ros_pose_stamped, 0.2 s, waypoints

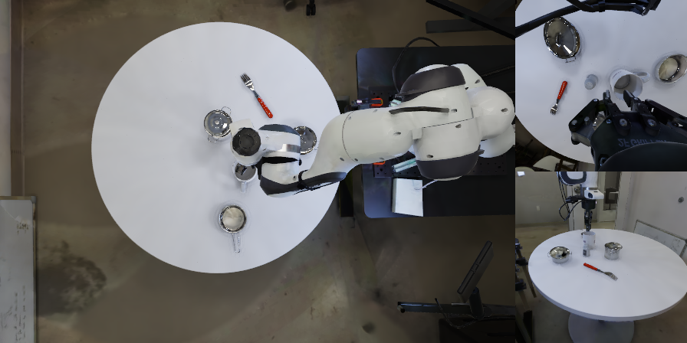R 577 78 139, 0 0 -100, 48 87 0, 36. Camera 548 218 1430, 0 -7 -100, -100 2 0
pose: {position: {x: 0.5771, y: 0.0785, z: 0.1388}, orientation: {x: -0.250, y: -0.968, z: 0.000, w: 0.000}}
gripper: {position: 0.0364}

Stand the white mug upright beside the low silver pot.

pose: {position: {x: 0.5763, y: 0.0794, z: 0.1211}, orientation: {x: -0.254, y: -0.967, z: 0.000, w: 0.000}}
gripper: {position: 0.0357}
